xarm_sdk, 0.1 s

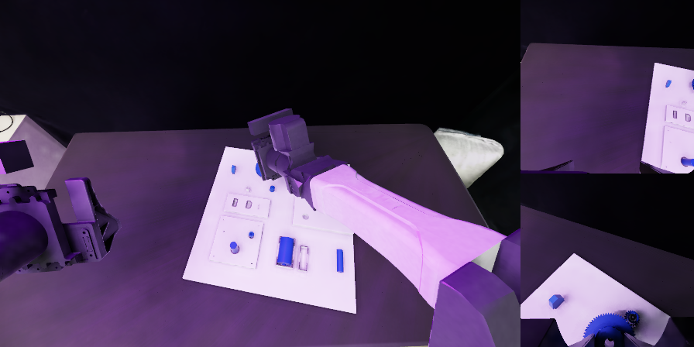R 534 -50 61, 73 28 -62, 36 -93 0, 30. L 333 243 231, 73 -1 -68, -1 -100 0, 74. Camera 210 -1 554, 52 -5 -85, -9 -100 0
right.set_servo_cartesian([533.5, -50.5, 60.9, -179.8, -51.7, 21.0])
right.set_gripper_position(345)
left.set_servo_cartesian([332.9, 243.0, 230.9, 179.7, -47.1, -0.2])
left.set_gripper_position(848)

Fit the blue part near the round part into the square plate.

right.set_servo_cartesian([533.0, -52.2, 58.2, -179.9, -51.4, 20.8])
right.set_gripper_position(0)
left.set_servo_cartesian([332.9, 242.9, 230.7, 179.7, -47.0, -0.3])
